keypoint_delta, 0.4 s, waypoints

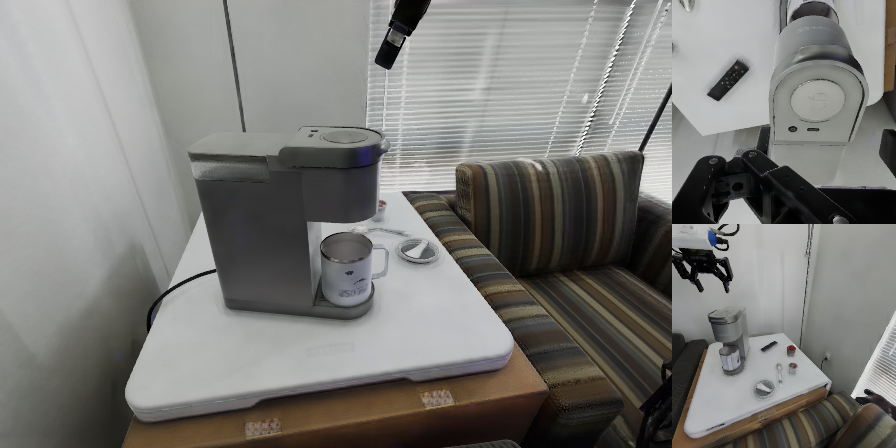R 60 33 458, -41 91 7, -15 1 -99, 81. Camera 432, -1 51 86, 100 1 0

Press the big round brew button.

R502496495499501505501500489
